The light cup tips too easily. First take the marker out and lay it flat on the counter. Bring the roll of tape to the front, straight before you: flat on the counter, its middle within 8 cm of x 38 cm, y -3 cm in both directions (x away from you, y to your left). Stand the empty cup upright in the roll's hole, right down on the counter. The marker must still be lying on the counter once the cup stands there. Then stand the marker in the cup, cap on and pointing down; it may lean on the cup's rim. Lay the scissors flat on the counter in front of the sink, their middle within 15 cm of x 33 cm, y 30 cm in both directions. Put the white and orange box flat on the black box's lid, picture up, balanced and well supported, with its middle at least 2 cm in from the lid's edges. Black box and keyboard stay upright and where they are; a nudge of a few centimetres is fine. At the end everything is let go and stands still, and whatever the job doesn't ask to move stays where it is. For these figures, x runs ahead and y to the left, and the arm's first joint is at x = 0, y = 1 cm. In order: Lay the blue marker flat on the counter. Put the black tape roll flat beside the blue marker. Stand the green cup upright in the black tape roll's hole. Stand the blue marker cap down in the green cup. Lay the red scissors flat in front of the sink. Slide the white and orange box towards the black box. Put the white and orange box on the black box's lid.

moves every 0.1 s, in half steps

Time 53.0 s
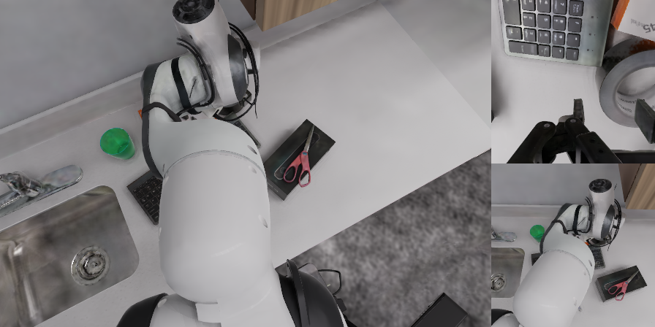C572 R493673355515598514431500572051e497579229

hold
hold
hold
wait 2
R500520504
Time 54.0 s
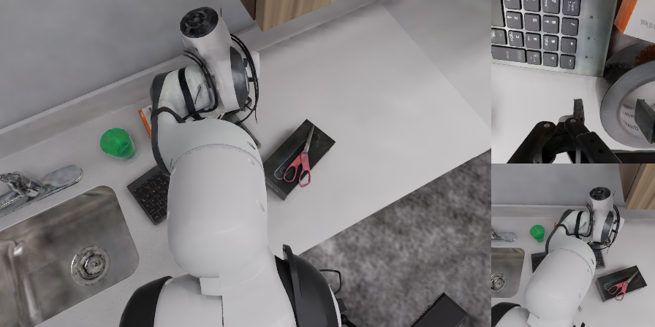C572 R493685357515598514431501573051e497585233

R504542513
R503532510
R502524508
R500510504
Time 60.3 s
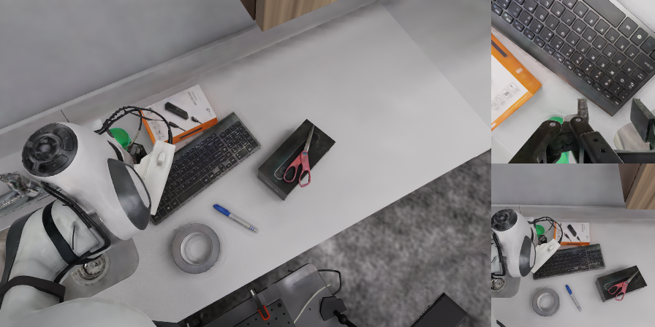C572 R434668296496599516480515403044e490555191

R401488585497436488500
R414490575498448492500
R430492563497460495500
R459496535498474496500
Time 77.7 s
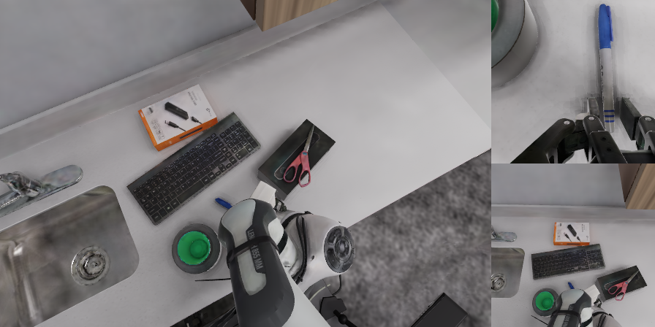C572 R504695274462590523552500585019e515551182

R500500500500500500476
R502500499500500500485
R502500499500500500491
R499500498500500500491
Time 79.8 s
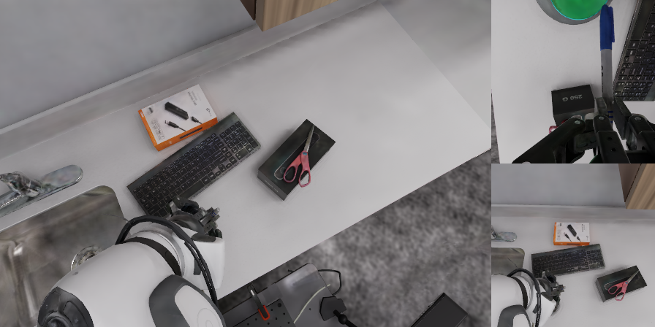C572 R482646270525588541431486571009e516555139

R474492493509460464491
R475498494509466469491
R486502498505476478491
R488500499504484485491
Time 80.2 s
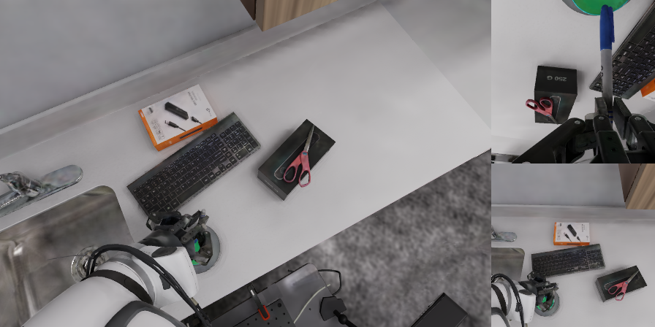C572 R478646269531579552415499553009e515555137

R496498500502494495491
hold
hold
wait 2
R497524495
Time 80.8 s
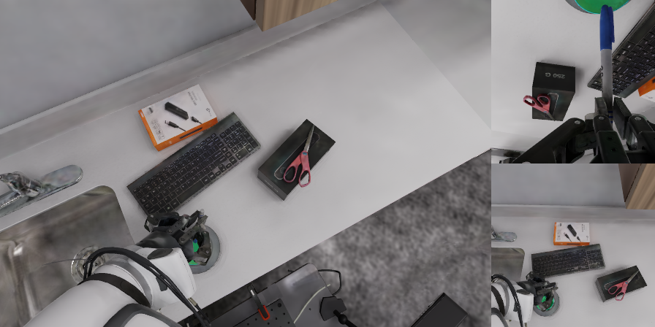C572 R478646268532579553414499552009e514555137

R493548490
R489574486
R487578486
R489568487
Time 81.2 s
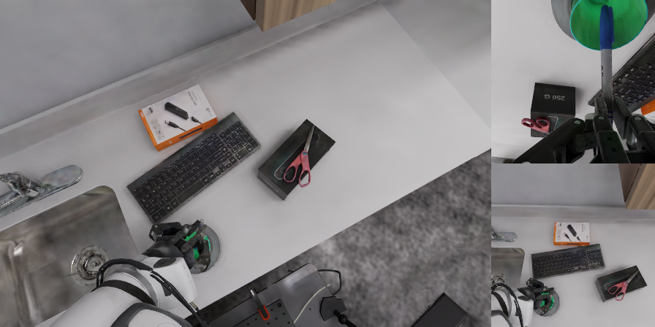C572 R476660265531579553414500552009e510553142

R491556491
R494538496
R494532496
R496516497
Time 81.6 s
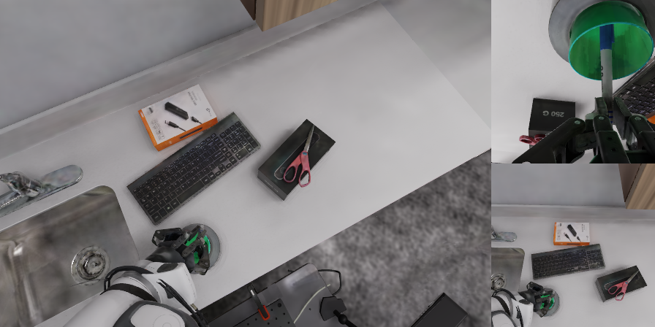C572 R474668263532579553415500552009e507552146

R498506501
R499498503
hold
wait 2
R500500500500500500540
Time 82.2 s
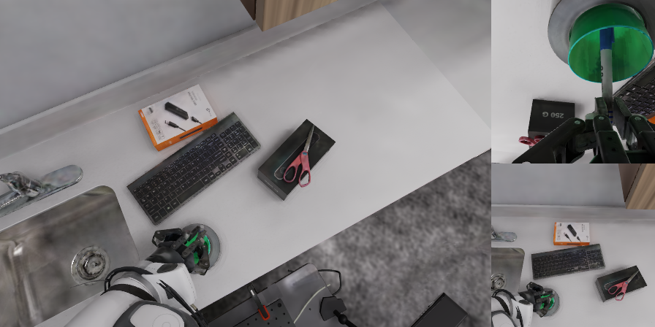C572 R474668263531579553414499552010e506552146

R500500500500500500540
R500474500500500500540
R500448500500500500540
R531440518493498503535
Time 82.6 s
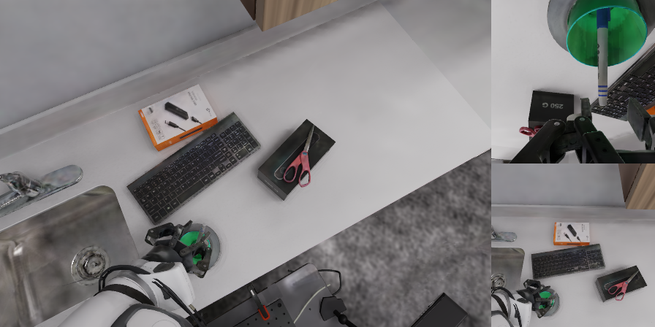C572 R475662264531579553414499552043e509553144

R559458536486496507526
R593490564477494511517
R597506573475492512508
R601518576475492512500
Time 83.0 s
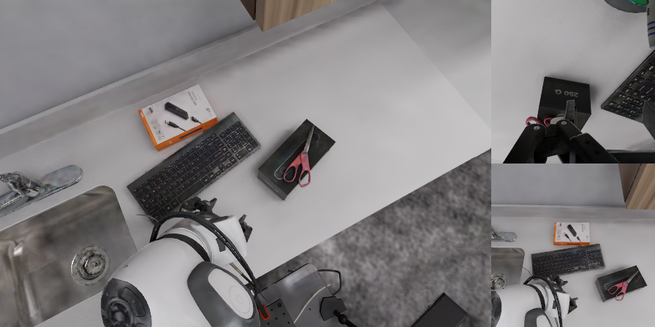C572 R494659277524588542412501548064e514552149

R601514576477492513500
R600512574476490514500
R597512573476490514500
R597512576475492512500
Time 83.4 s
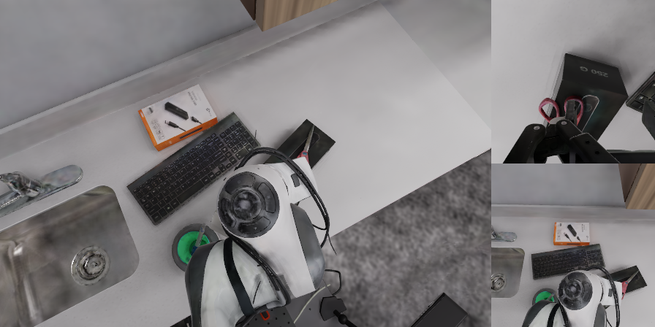C572 R516662292514595528410501543064e516550167

R597512576475492512500
R586510567477492513500
R575508559481494511500
R545506538488496508500
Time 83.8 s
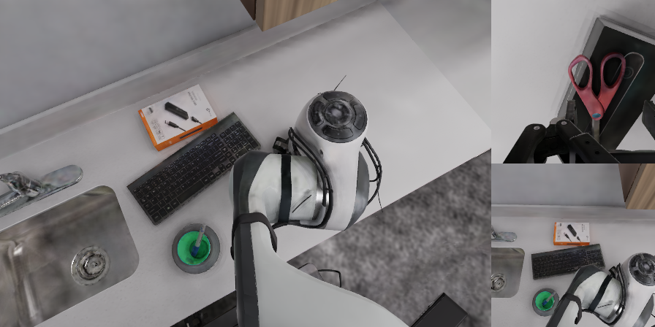C572 R534664304507599515408500539064e512552186

R526502525492496506500
R510502511495496504500
R512502507
R507502505
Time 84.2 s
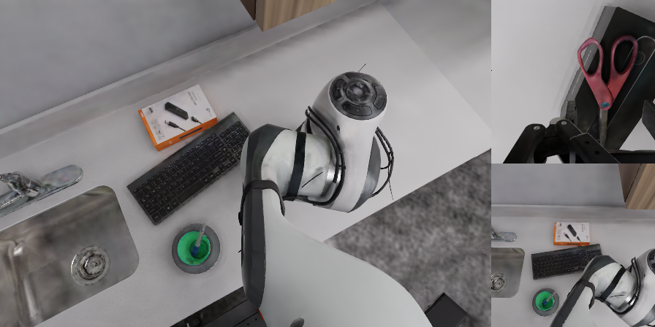C572 R538664307505599512407500538064e510553191

hold
hold
hold
hold
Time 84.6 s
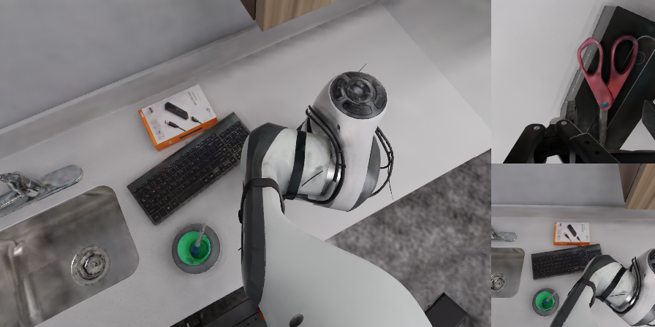C572 R537664307504599512407500538064e510554192

hold
hold
R498518505498498501500
R497538512500494500500
R500552518
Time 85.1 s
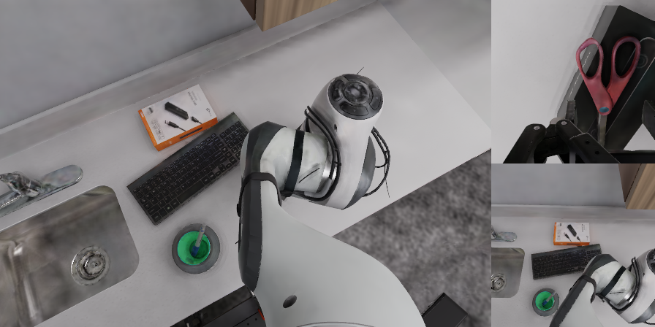C572 R537669309504599511406500535064e509555195

R502552517502496499500
R500536509
R503528505
R502514504
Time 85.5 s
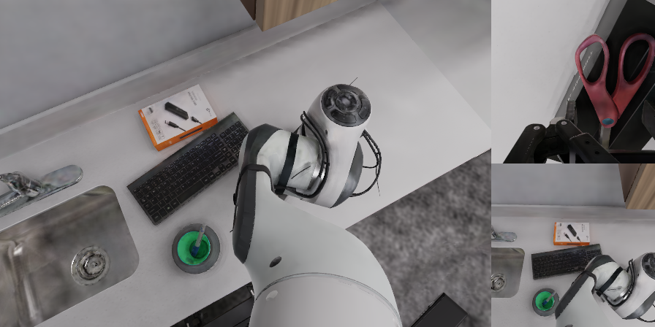C572 R537676310504599512406500534064e507557201

R499506503
hold
hold
hold
hold
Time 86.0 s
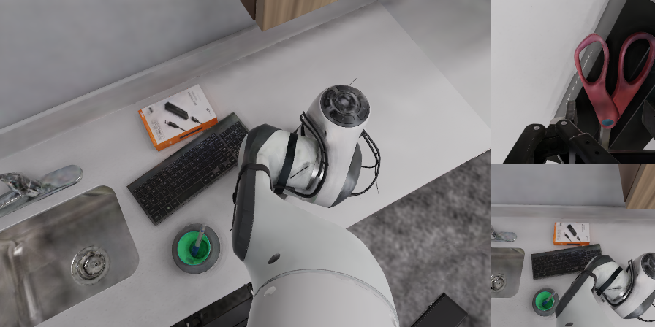C572 R537677310504599512406499534064e506557201

R500500500500502500460
R500500500500502500460
R500500500500500500460
R500500500500500500460
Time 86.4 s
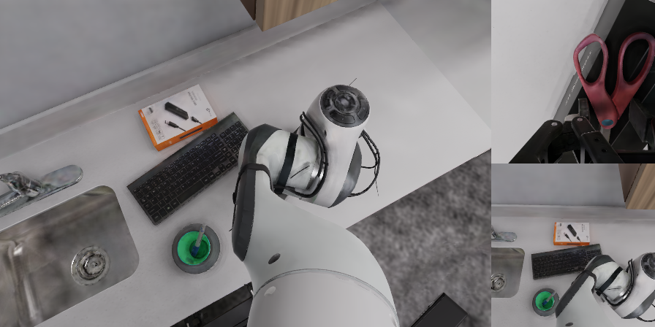C572 R537677310504599512406499534040e506557201

R502500499500500500460
R502500499500500500462
R500500500500500500462
R500500500500500500462
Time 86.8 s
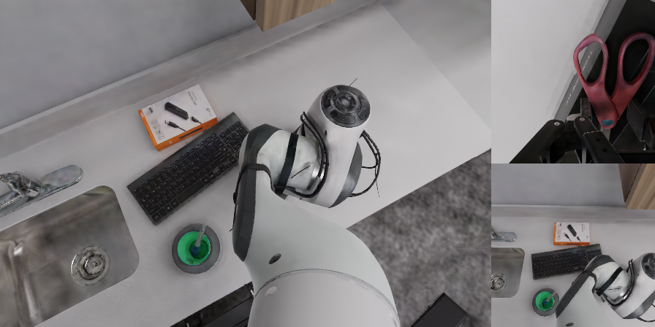C572 R537677310504599512406499534038e507557200

hold
R496476495500498500490
R489454492500494500490
R455450462498476501490
R427470437497462499490
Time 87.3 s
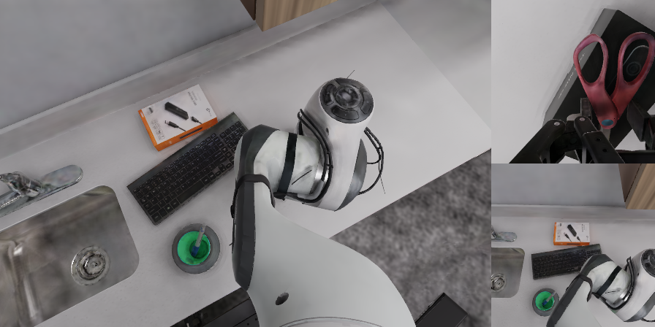C572 R531669306502599511403499522038e510554192

R405488419500454500490
R404486420502450499490
R407482418502446499490
R405482419500446500490
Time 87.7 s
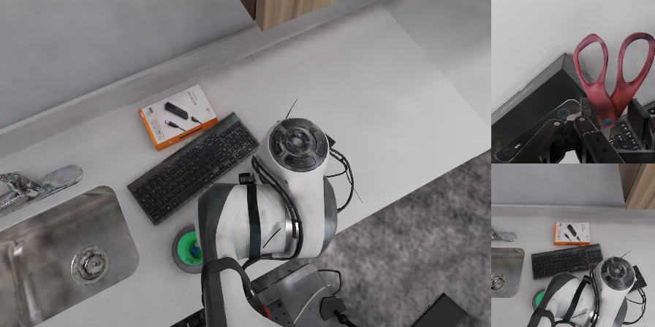C572 R511666289498599512401500484038e516550174

R403484418500448500490
R404482420500448500490
R405484419500448500490
R405486419498448501490
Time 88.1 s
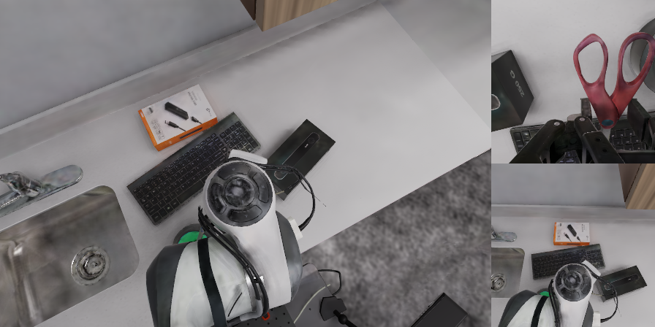C572 R490662273493599510416500446038e524551160

R406496421500448500490
R404504420500448500490e518508469
R403518418500450500490e514506482
R402526421498450501490
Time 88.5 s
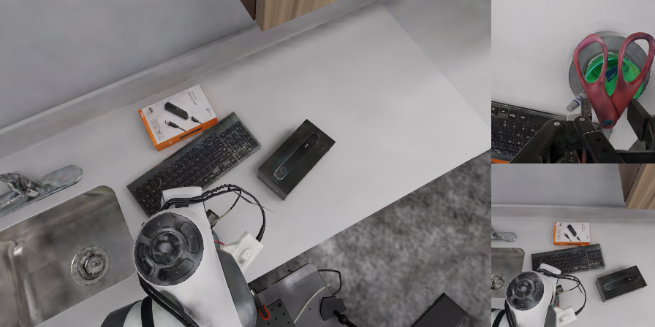C572 R470664256491599507443500418038e528553154

R403534423498450501490
R406538425498452501490
R407544427499452503490
R405550428499452503490
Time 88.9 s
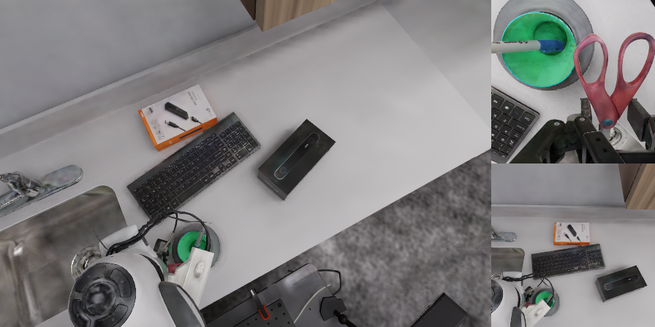C572 R450672239488599503477500403038e528552159

R408554429498452501490
R408554429500452500490
R413550435500456500490
R419548439498460501490
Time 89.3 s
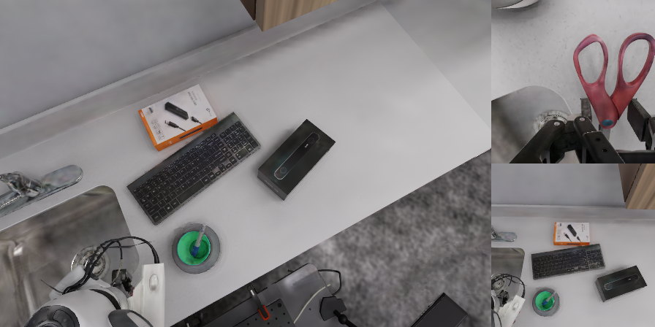C572 R432683224489599499512500401038e518550169

R442550457498472501490
R457554472498482501490
R482550491500490500490
R493540499
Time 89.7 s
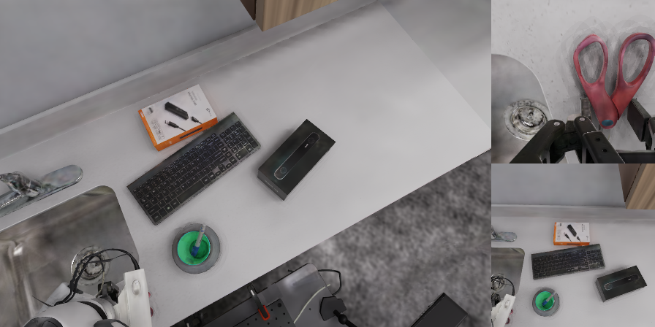C572 R425693219489599497524500403038e505550175

R497518504
R498506501
hold
hold
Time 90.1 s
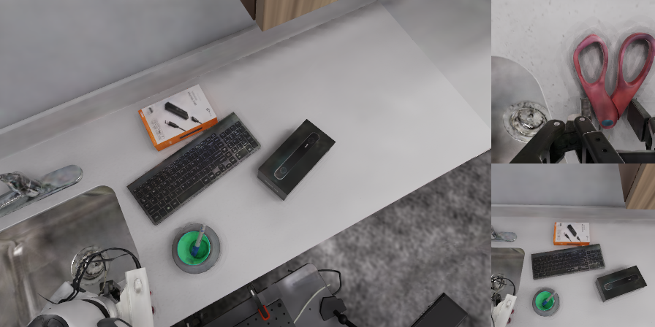C572 R425695219489599497524500403038e503550176

hold
hold
hold
hold
hold
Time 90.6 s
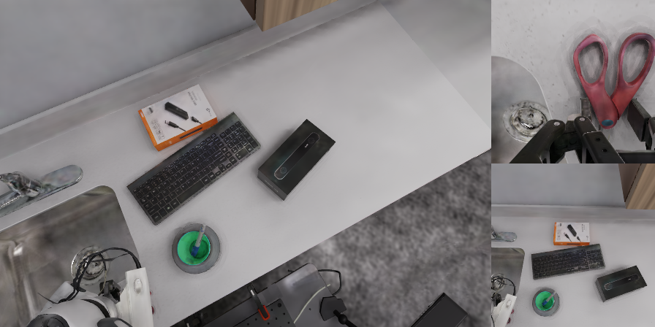C572 R425695219489599497524500403038e503550176

R500500500500500500518
R500500500500500500518
R501474502500502500518
R502448504500502500511
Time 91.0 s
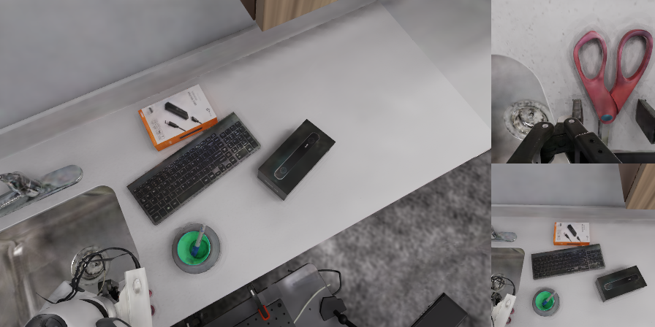C572 R424692219488599497523500403055e504550176

R501442548498526501500
R504460591497550499500
R502488623496564497500
R497494622495572498500
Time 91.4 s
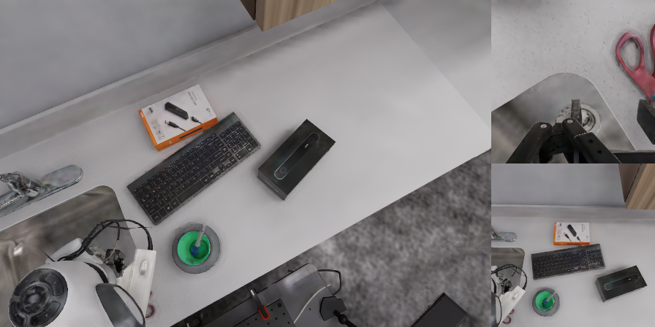C572 R425684238487599499484497401056e505550177

R494492612496574500500
R499494607495574498500
R496494597495574498500
R495496596495576498500
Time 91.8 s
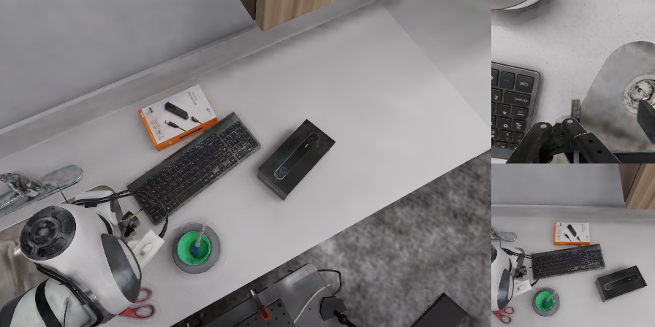C572 R425683260487599502434493425056e495552184

R498496592496576500500
R500494591496574500500
R499494589495574498500
R497496590495576498500
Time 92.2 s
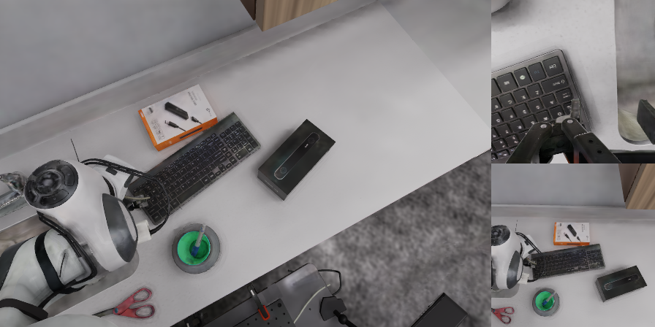C572 R425681279489599506404491474056e487556190

R495496591495576498500
R497496590496574500500
R499494594495576498500
R499494598493576499500
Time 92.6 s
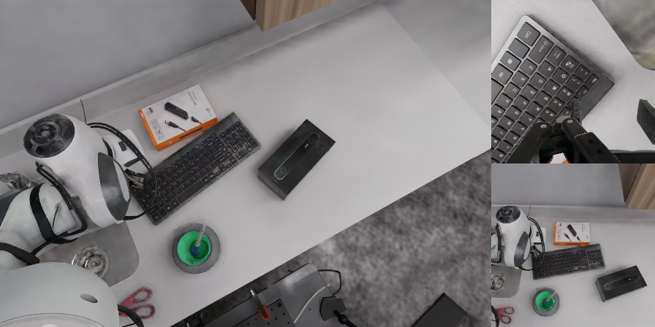C572 R424680299493599507405491530056e478562198

R498496606493574499500
R499494612496576500500
R499494612495572498500
R496494611495566498500
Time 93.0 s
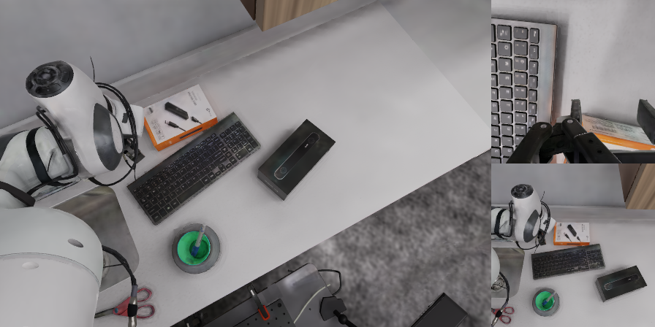C572 R424678321496600507435493576056e468573209

R498496588496546500500e480566565
R500500564497530499500e495550549
R501500530498518501500
R499498521499510498500
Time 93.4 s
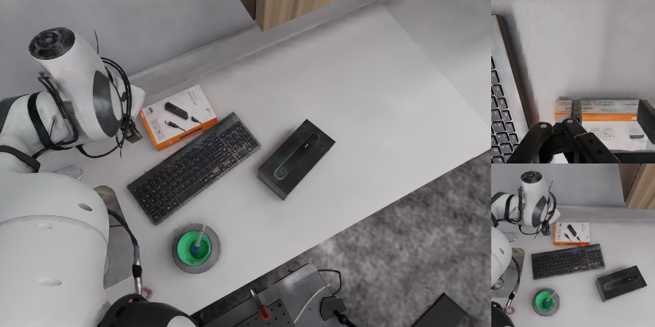C572 R424677332497600506451494587056e466583218

R500502513497508499500
R502502517497508499500
R504504513
R502504504
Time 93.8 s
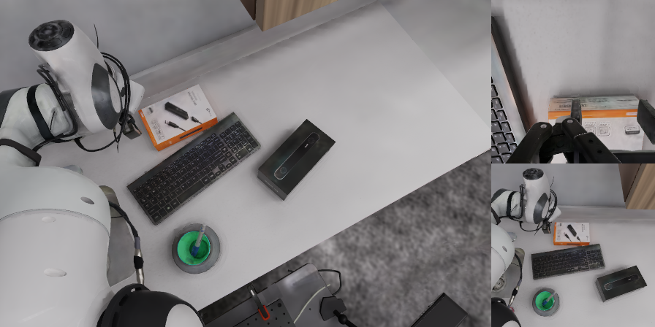C572 R424677335498600505454495589056e465586220

R499504498
hold
R504502500
R504502500
hold
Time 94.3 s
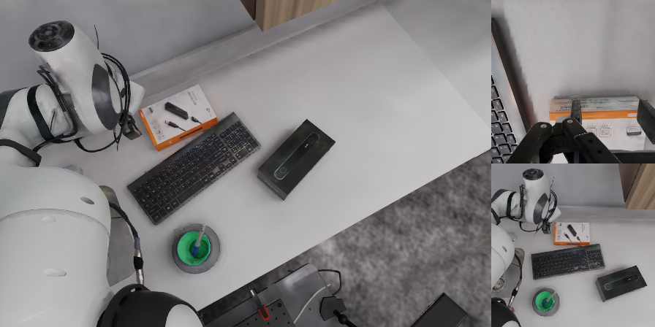C572 R424678334498600504455495589056e465586220

hold
hold
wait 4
R500520500500500500484
R499538498500500500484
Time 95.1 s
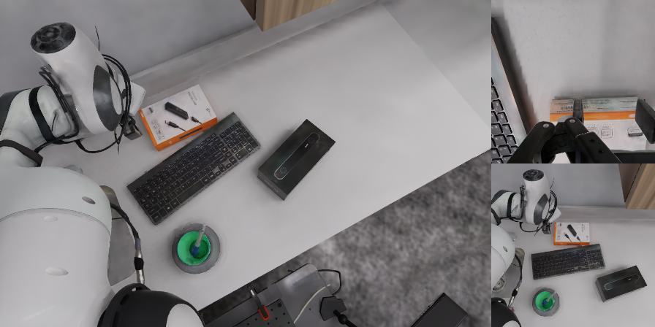C572 R424680334498600504455495589048e465586220

R500554500500500500487
R498554501
R498538501
R499528498
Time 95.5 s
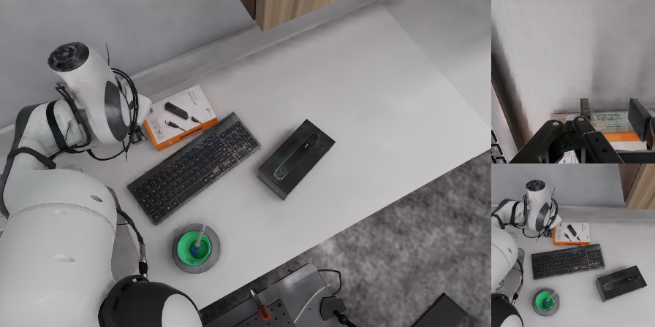C572 R424689334499600504455495589040e464589222

R497512499
R498504501
hold
hold
hold
